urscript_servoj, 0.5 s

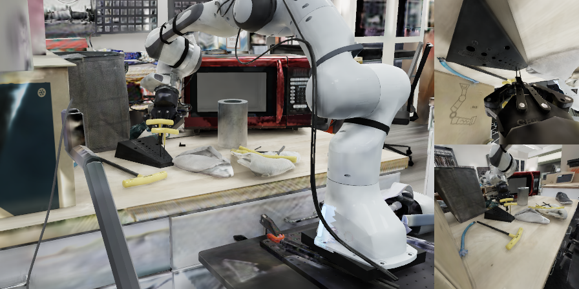R joints 3 46 9 -75 23 86 -142, 561 226 72, -58 39 -71, -56 -83 0, 3. Camera -737 744 415, 85 -47 -25, -48 -88 0
servoj([0.0558, 0.8070, 0.1542, -1.3054, 0.4038, 1.5086, -2.4775])
rq_move(246)

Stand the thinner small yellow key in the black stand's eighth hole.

servoj([0.0565, 0.8010, 0.1552, -1.3248, 0.4020, 1.5265, -2.4859])
rq_move(255)
